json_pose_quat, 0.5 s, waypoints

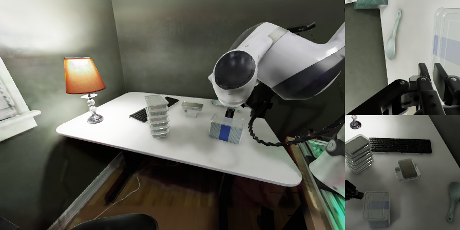R 350 -64 206, 0 -87 -50, -1 50 -87, 14. Camera 323 506 414, 43 -78 -45, -87 -48 0
{"arm": {"position": [0.350, -0.064, 0.206], "rotation": [0.000, 0.003, -0.866, 0.500], "gripper": 0.014}}

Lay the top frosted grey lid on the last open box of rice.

{"arm": {"position": [0.355, -0.031, 0.151], "rotation": [0.000, 0.005, -0.787, 0.617]}}
